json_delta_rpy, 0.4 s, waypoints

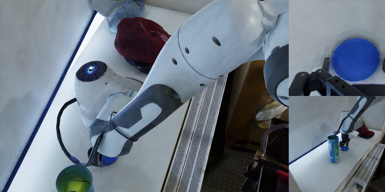R 635 28 10, 0 0 -100, -8 100 0, 88. Camera 349 439 848, 24 -60 -77, -93 -37 0

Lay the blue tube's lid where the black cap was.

{"arm": {"position": {"x": -12.6, "y": -0.2, "z": 86.7}, "rotation": {"roll": 0.0, "pitch": 0.2, "yaw": -0.1}}}
